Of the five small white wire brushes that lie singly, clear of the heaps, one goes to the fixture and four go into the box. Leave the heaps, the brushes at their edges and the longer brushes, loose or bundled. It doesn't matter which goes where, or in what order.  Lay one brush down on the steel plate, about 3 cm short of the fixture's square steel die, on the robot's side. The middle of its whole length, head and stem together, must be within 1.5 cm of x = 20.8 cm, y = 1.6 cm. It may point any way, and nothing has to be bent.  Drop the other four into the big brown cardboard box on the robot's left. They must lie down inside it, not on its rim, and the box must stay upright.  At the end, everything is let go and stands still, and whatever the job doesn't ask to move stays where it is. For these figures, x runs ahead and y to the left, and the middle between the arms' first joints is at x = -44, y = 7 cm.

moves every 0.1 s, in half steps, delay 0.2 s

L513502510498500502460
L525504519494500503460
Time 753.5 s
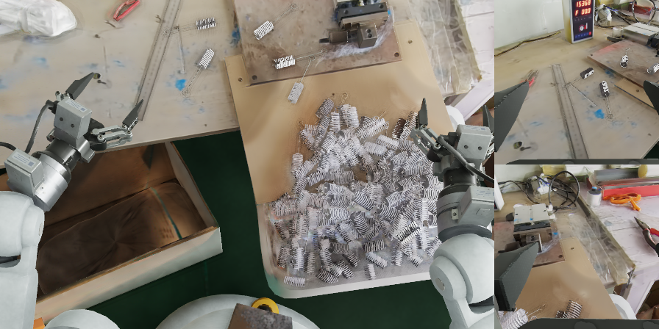C575 R583729342512528595599500488099e608738192 L443730349547526584587503451099e393741206

L546514532487500506460e447490577
L562522545481500508475e399450611
L570538548475502513486
L567554548470500518494
L558568545468500520500e421372689
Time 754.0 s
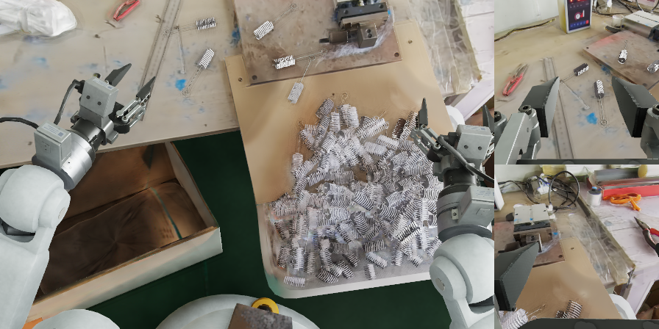C575 R583729342512528595599500488099e608738192 L458736359544544579587500451045e379731231

L550572544468500520500e468398675
L535574538472498518500
L524570533478498515500
L517558524485498510500
L508546519491498507500
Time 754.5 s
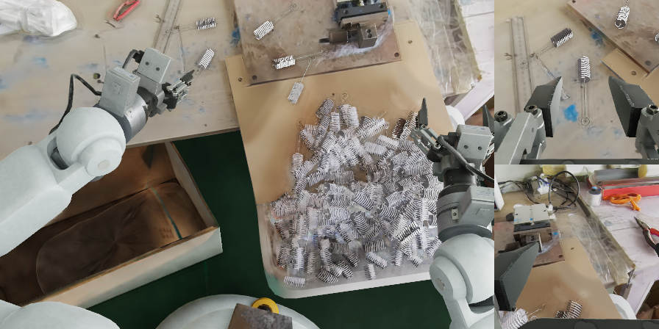C575 R583729342512528595599500488099e608738192 L469753367536566565587500451044e369713263

L505530509494500503500
L501518506
L500508502e497482510
L502504500e495480511
hold
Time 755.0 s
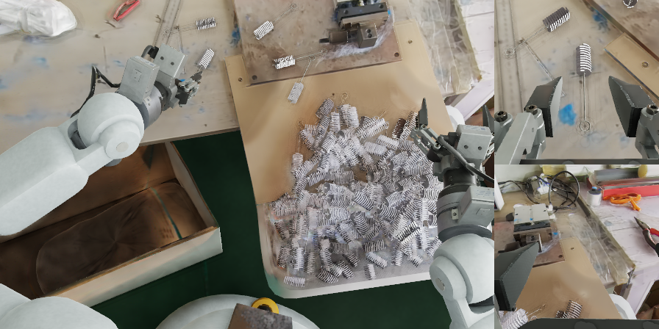C575 R583729342512528595599500488099e608738192 L470760369534570562588500452044e371712272

hold
hold
hold
L505510509498500500493
L510518519498500500493
L515528526500500500495
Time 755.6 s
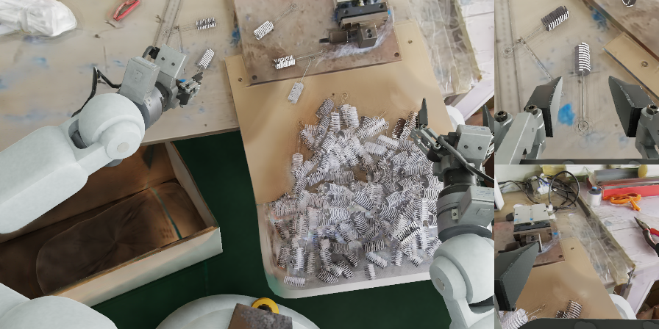C575 R583729342512528595599500488099e608738192 L471760370534570562588500452042e372710274

L516532532e516500532
L516536532e517492536
L512532535
L511530527
L509524521
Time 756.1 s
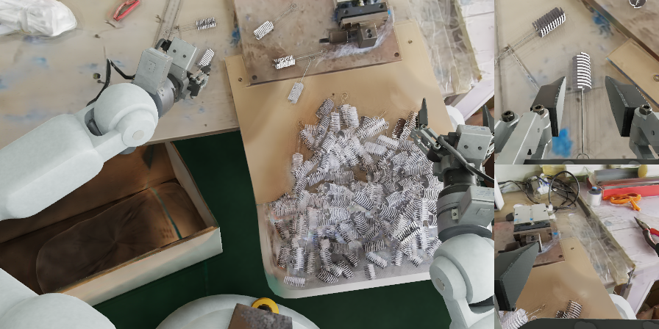C575 R583729342512528595599500488099e608738192 L475769378534570562588500452038e376712280

L504514516e505482522
L505510509e501470522
L499502506
hold
hold
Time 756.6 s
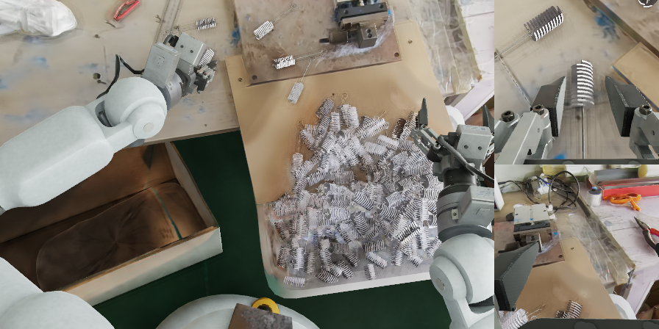C575 R583729342512528595599500488099e608738192 L477772380534570562588500452038e378711283

hold
hold
L500500500500500500463
L500500500500500500463
L500500500500500500475
L500500500500500500485
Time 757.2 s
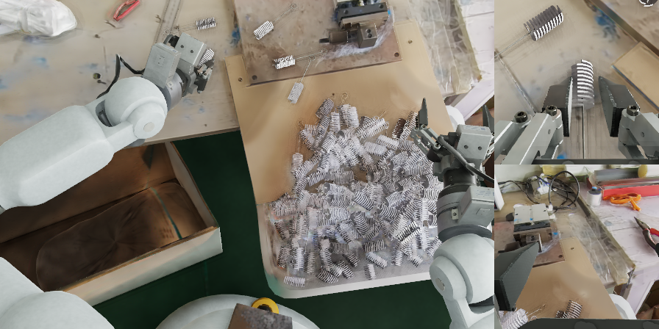C575 R583729342512528595599500488099e608738192 L477772380534571562588500452017e378711284

L500500500500500500485
L500500500500500500485
L498484498
L498468498
L488442481
L477430461e463440476
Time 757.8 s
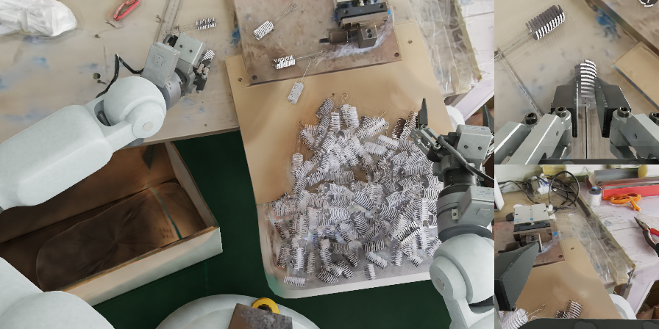C575 R583729342512528595599500488099e608738192 L476769380534571562588500452017e375707281

L459436431502510500490e440412441
L448448404504518500490
L440474389504522500490
L441488382504524498490
L437506381500524498490
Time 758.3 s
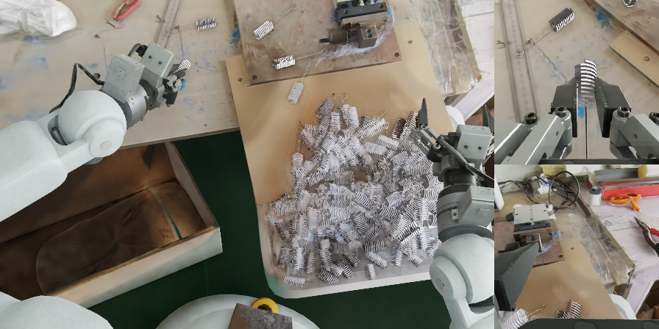C575 R583729342512528595599500488099e608738192 L463755363540568561583501444017e365686265

L435512383500526498490
L433518385502524498490
L431522386500524498490
L433526383500524498490e539388455
L426528390500520500490e539404475
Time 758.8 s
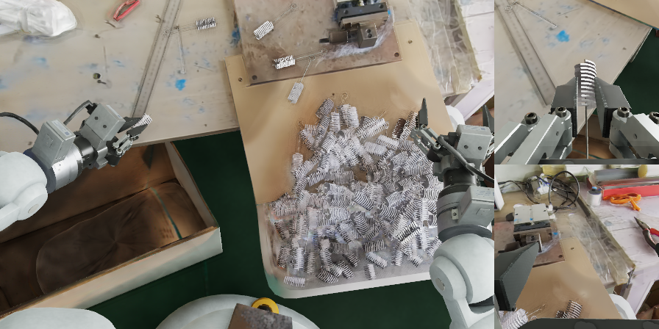C575 R583729342512528595599500488099e608738192 L446756334555565551568500427017e362654240

L431532402498514500490
L441526419500510500490
L459518443498506500490
L471514463
L488506483
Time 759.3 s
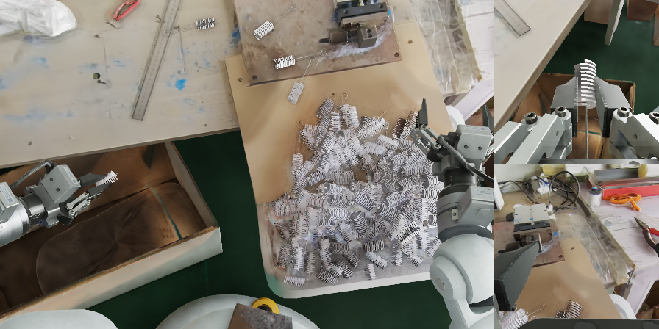C575 R583729342512528595599500488099e608738192 L431762311562564545558500419017e369638233

L497504492
hold
hold
L502500498500502500528
L502500500500502500528
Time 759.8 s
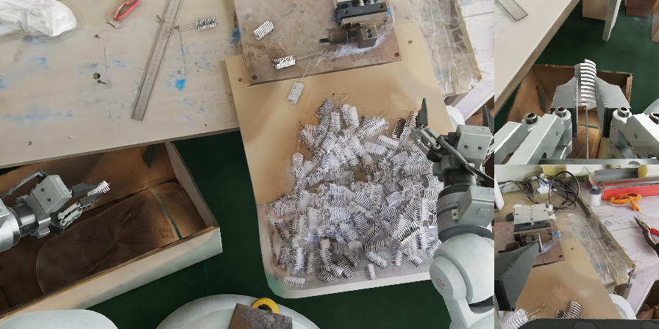C575 R583729342512528595599500488099e608738192 L429762310562564545558500419017e370636233

L508492515500502500523
L512482529500504502507
L526472559500508502500
L535466582498508502500
L541466604500512504500
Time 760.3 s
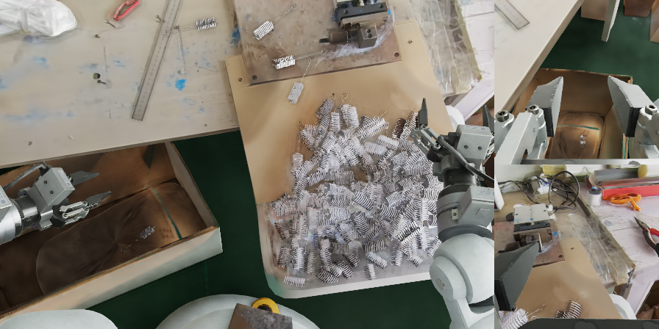C575 R583729342512528595599500488099e608738192 L432759315563565542556500417043e368640235

L545472615501516506500
L546478623501516506500
L544482626501516506500
L544488624499516508500
L542490628499516506500
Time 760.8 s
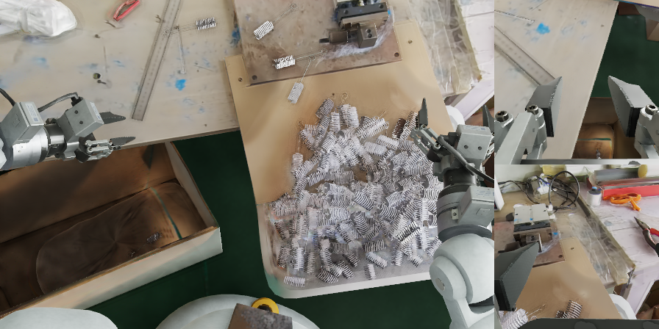C575 R583729342512528595599500488099e608738192 L445754343565570531543500410043e363662249

L544492629500516504500
L541494632500512504500
L543498632498512502500e589636628
L542504630498512502500e601588630
L537510614496506502500
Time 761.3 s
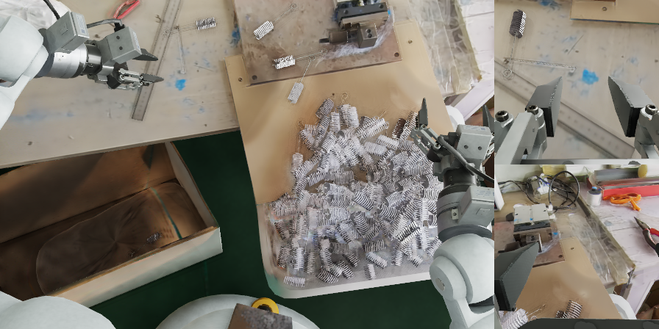C575 R583729342512528595599500488099e608738192 L458755373564575518526502403043e371700276

L529514601498504502500
L520518576498504502500
L513520557
L504512536
L502510520498500500500
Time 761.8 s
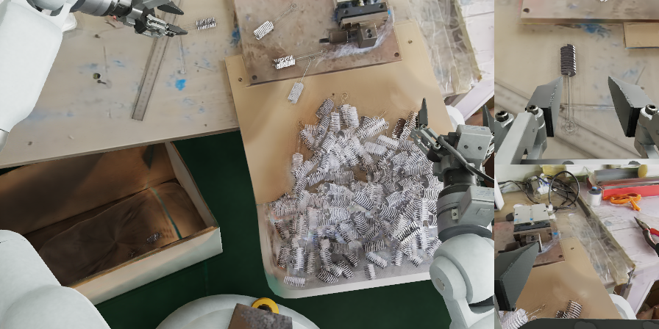C575 R583729342512528595599500488099e608738192 L466759395563576514520501402043e389710298

L499506508e505488509
Le499488504
L496498502
hold
hold
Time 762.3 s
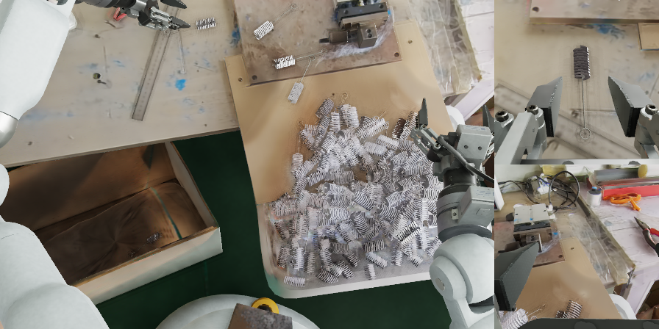C575 R583729342512528595599500488099e608738192 L466760397563577513520500402043e393709302

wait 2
L510514503500498500494
L521528503500498500494
L532542502500498500495
L535546504500496500500
L531540502
L524532501
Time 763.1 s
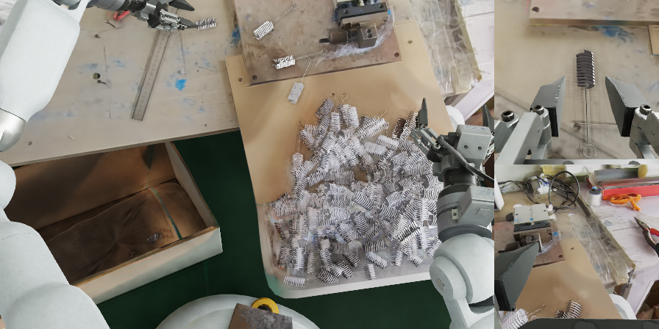C575 R583729342512528595599500488099e608738192 L472767399563576515522501403038e395711302

L512520502
L508516501
L504508501
L502506498
hold
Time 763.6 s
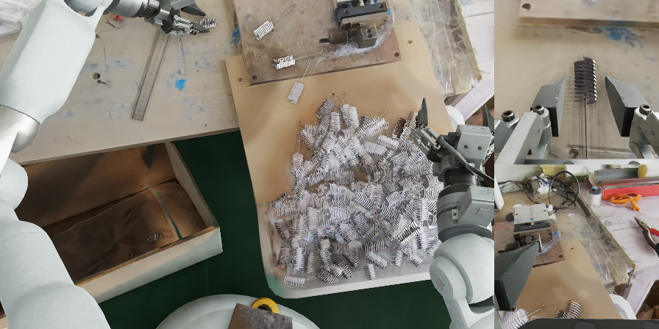C575 R583729342512528595599500488099e608738192 L476771399563576515523500403038e398714303

hold
hold
hold
L500500500500500500463
L500500500500500500463
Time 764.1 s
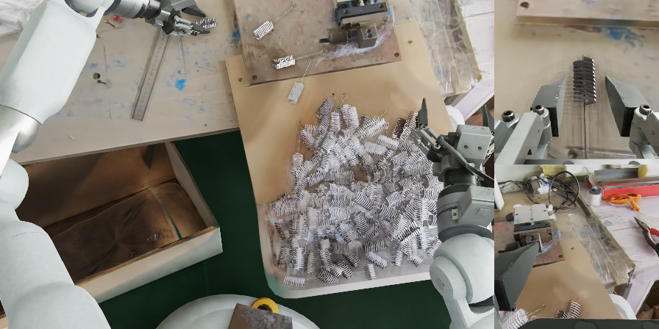C575 R583729342512528595599500488099e608738192 L475772399563576515523500403038e398714303

L500500500500500500475
L500500500500500500485
L502500500500500500485
L502498500500500500485
L500482498
L498466496
L485442476
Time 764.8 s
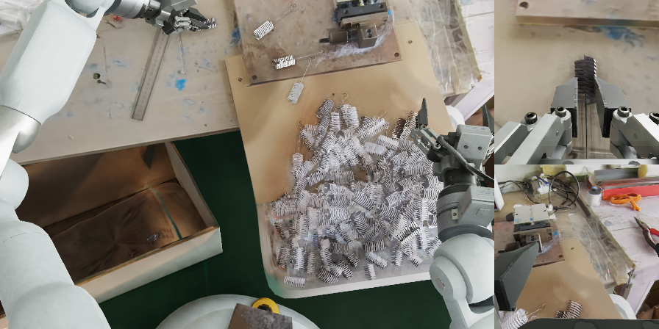C575 R583729342512528595599500488099e608738192 L475771398562577515523500403017e396713302

L476432455
L456440421500498500490
L448454394
L439476381500496502490
L444484378502496500490
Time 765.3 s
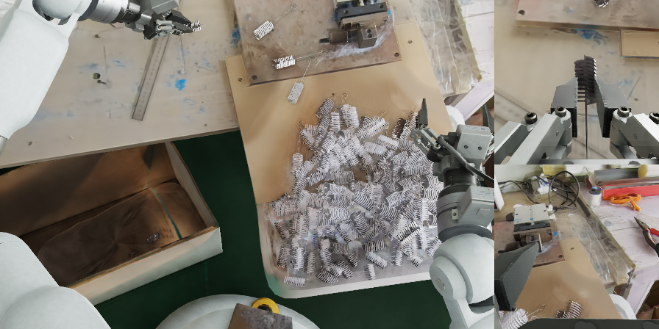C575 R583729342512528595599500488099e608738192 L465757385562577516526500403017e382706290

L444498372500496502490
L442504374500494502490
L442510374500494502490
L438516373498494502490
L437522371496494502490
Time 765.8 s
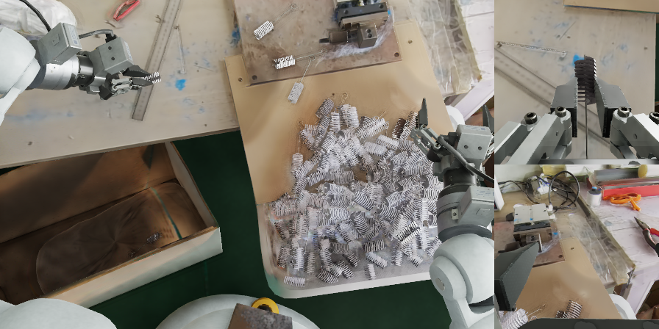C575 R583729342512528595599500488099e608738192 L448755355561576523534501406017e364683261

L433528371496492502490
L436528373496492500490
L436526375496494500490e544382452
L446520394498494500490e542410468
L452522405496494500490
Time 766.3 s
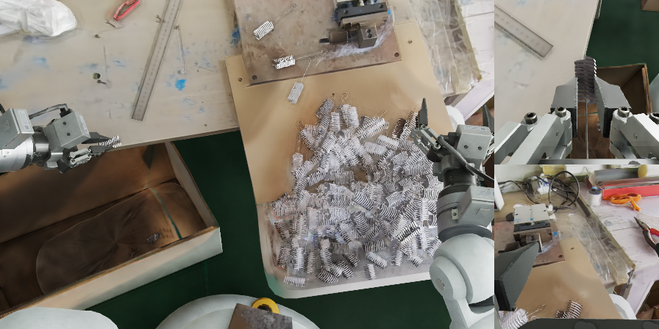C575 R583729342512528595599500488099e608738192 L429760323559576527540502408017e367643242

L469516433
L479510458
L490504483
L495502495
hold
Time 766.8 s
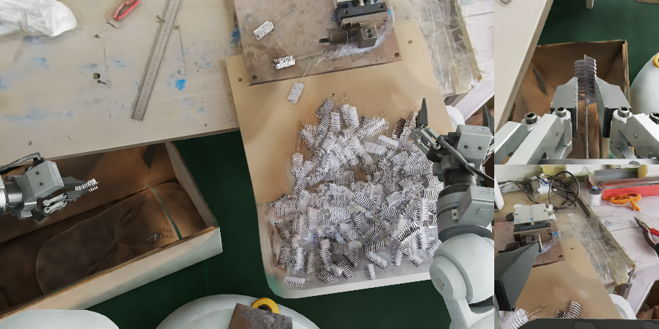C575 R583729342512528595599500488099e608738192 L422763310558577527542500409017e372633238

hold
L500500502500498500528
L500498502500498500528
L511490511500500500523
L523482521500498500507
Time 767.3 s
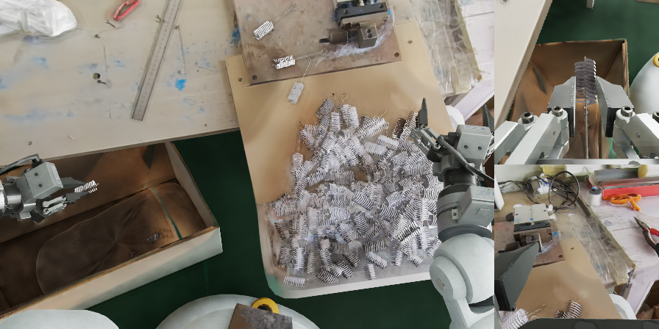C575 R583729342512528595599500488099e608738192 L422763311558577527542500409040e371633238

L546470545502496498500
L562464561
L580464577504496498500
L587466586504492498500
L593474585501492496500
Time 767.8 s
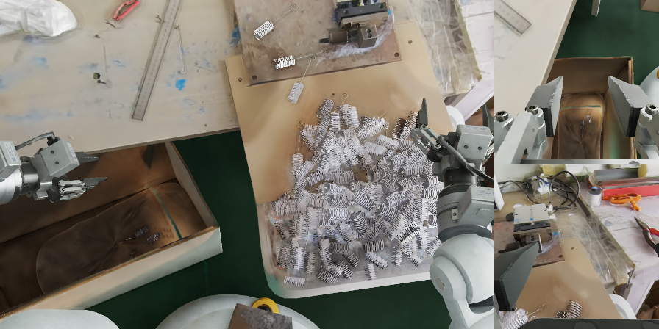C575 R583729342512528595599500488099e608738192 L436756325557576531547501412043e368641242

L592478587501492496500
L588484590503492496500
L586488592503490496500
L586492592503488496500
L586492594503488496500
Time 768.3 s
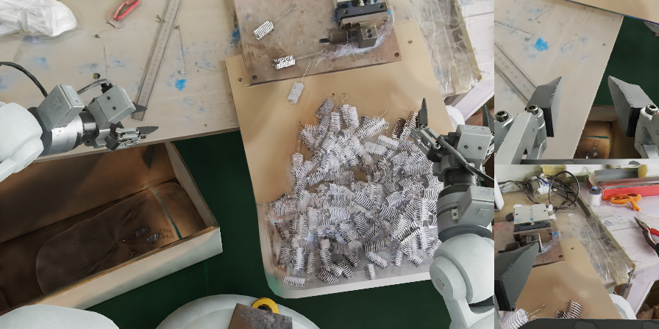C575 R583729342512528595599500488099e608738192 L459753348556574536554500416043e363668257

L587494596503490496500
L589496596503490496500
L588506604504488500500e560510624
L594512605504490500500e572514624
L576514589502492500500
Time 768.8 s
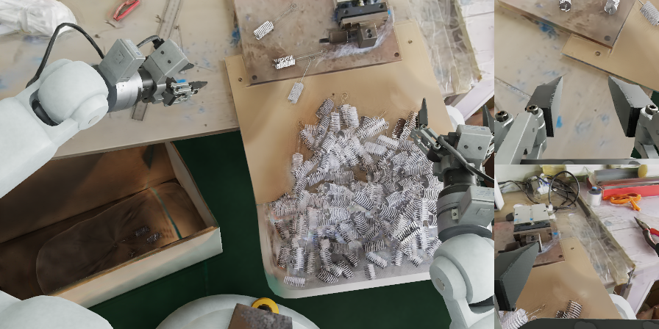C575 R583729342512528595599500488099e608738192 L480753368555572542561500421043e369695277

L556520578500492500500
L544522559
L530520545
L514514529500496500500e519480526
L508510517e508468519
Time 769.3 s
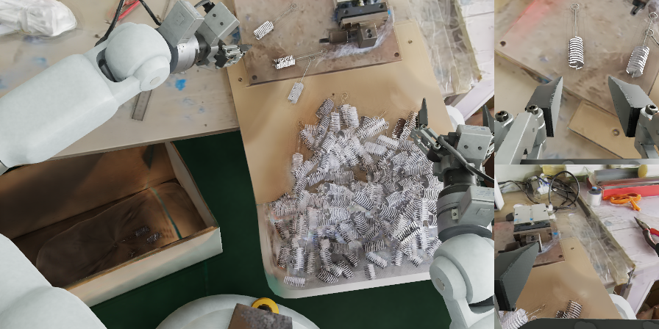C575 R583729342512528595599500488099e608738192 L496757385554571545564501423043e383699296

L499504510
L499502504
hold
hold
L509510511500500500493
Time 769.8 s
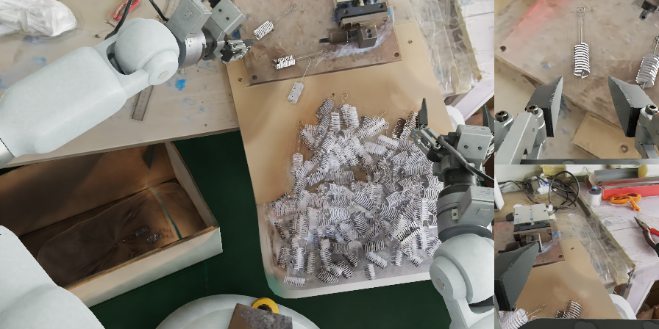C575 R583729342512528595599500488099e608738192 L497759387554571546565501424043e387697301

L521522520500500500493
L530536527500500500495
L530544529e536494534
L523540523e532484530
L513528525
L508518517
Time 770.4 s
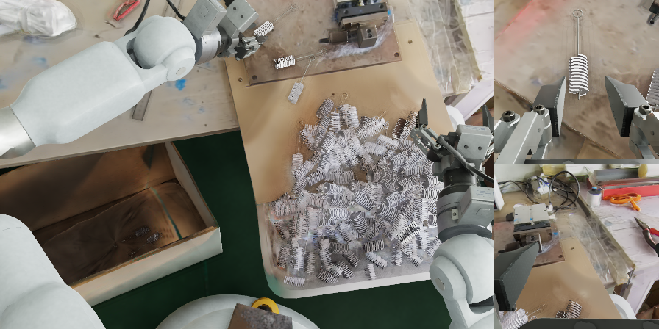C575 R583729342512528595599500488099e608738192 L504766392554571546564500424037e392698305

L507514507
L502508502e505486507
L500506500e503486506
hold
hold
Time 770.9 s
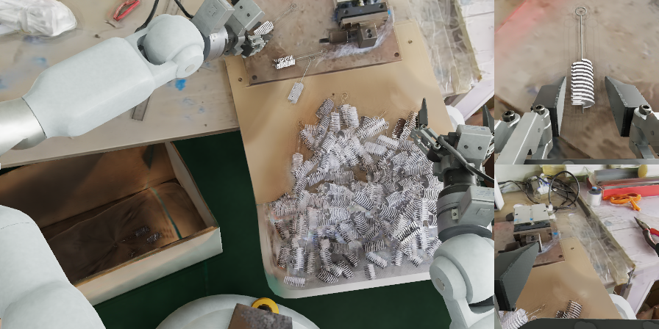C575 R583729342512528595599500488099e608738192 L506769395554571546565500424037e396696308

hold
hold
L502500500500502500463
L500500500500502500463
L500498500500500500475
L500500500500500500485
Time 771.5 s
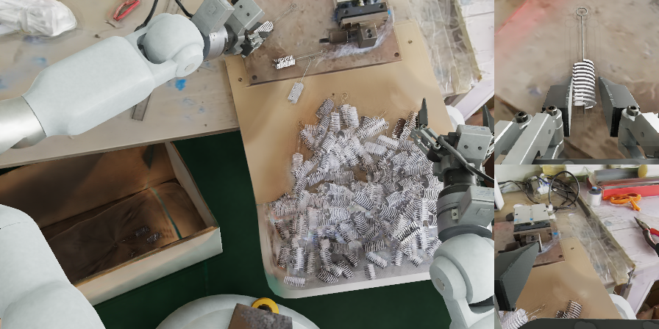C575 R583729342512528595599500488099e608738192 L506769395554571546564501424017e396696308

L500500500500500500484
L500500498500500500484
L498482496
L497466494
L481444478
L464436456
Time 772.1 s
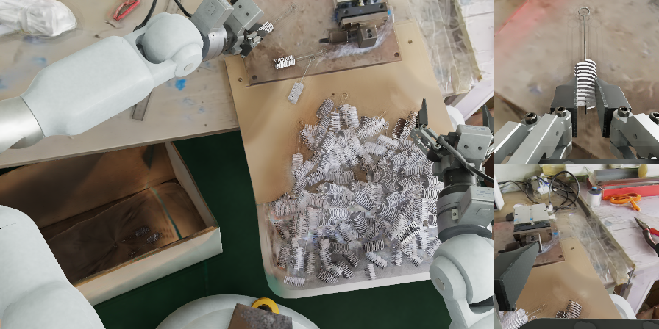C575 R583729342512528595599500488099e608738192 L504765394554571546565500424017e391693305

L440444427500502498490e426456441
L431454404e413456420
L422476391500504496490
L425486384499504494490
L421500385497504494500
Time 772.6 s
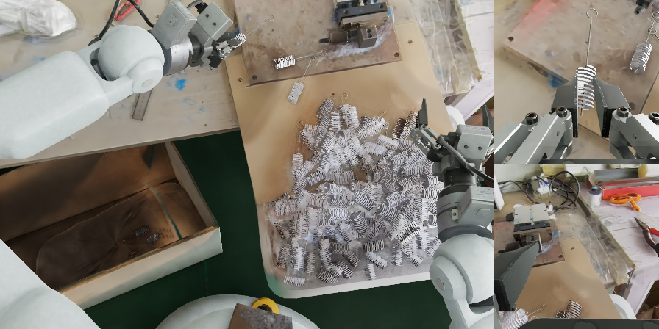C575 R583729342512528595599500488099e608738192 L488753377555569546565500424000e377686292

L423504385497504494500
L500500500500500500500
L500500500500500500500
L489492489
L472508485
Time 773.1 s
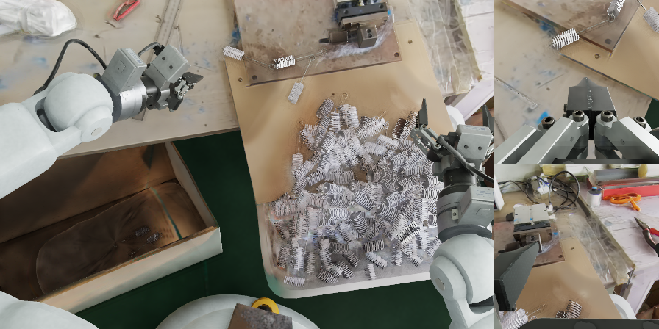C575 R583729342512528595599500488099e608738192 L475753362557568546564498423000e365683273

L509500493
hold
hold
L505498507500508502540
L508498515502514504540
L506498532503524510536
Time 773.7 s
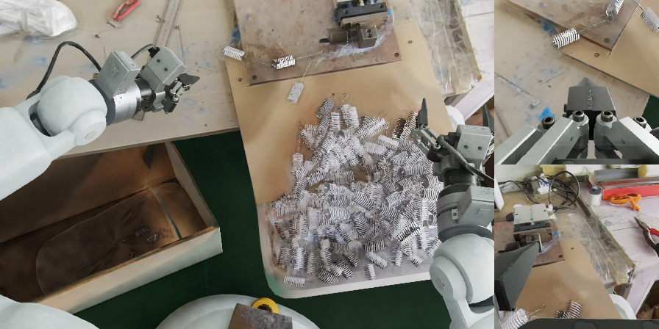C575 R583729342512528595599500488099e608738192 L475753361558568544562497421008e365683273

L506500535504532514516
L505498544506538515505
L503502544506542515500
L503504544506542515500
L500506544506542517500
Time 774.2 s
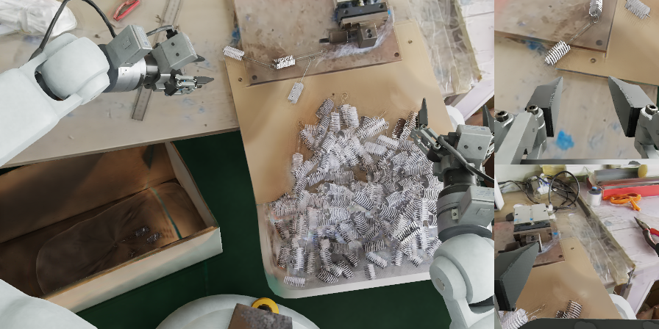C575 R583729342512528595599500488099e608738192 L479753367562574526532507405043e371683284

L503506542506542517500
L503506544506542515500
L501508542506538515500
L499510542506532513500
L500508534503524510500
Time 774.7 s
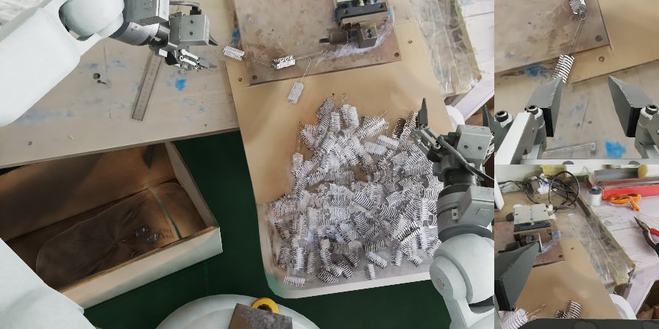C575 R583729342512528595599500488099e608738192 L481755375557582506489514402044e383680300

L500510530503518508500
L497508523503510506500
L498506514500506504500
L497502508e507510505
L499500506e502510502
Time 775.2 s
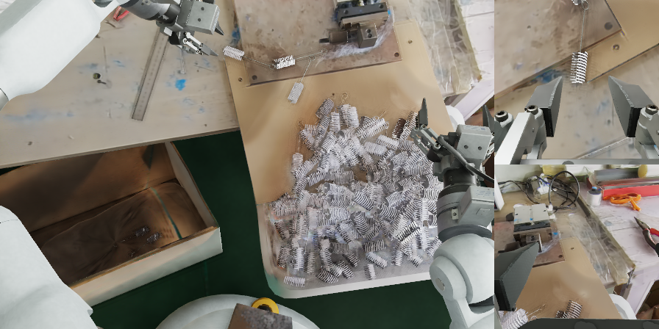C575 R583729342512528595599500488099e608738192 L482757381552585498472515405044e392679308

hold
L496502500
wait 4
L506514501500500500493
L514530502500502500493
L523544503500502500495
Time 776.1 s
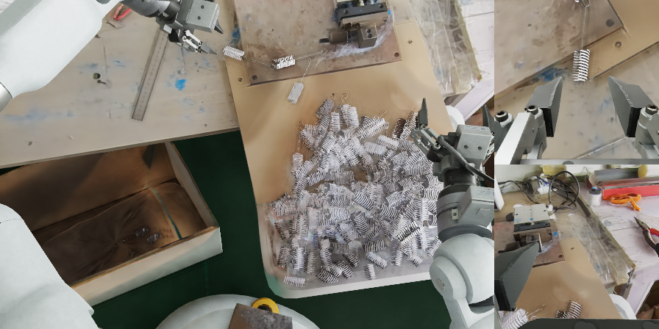C575 R583729342512528595599500488099e608738192 L482758381552585498472515405042e394681309

L527552503500502500500
L522544501
L518534500
L510520503
L508514499
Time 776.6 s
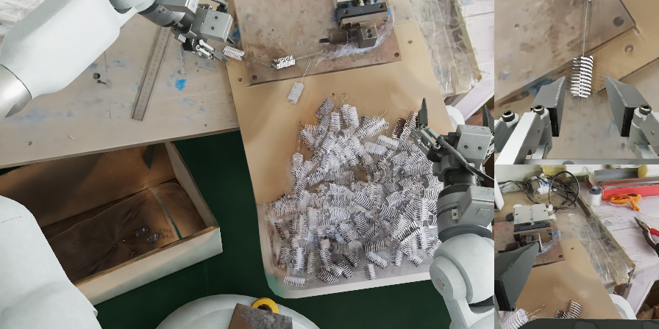C575 R583729342512528595599500488099e608738192 L488768382552585498471515406038e398684312

L504506501
hold
hold
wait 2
L502500500500502500463
L500500500500500500463
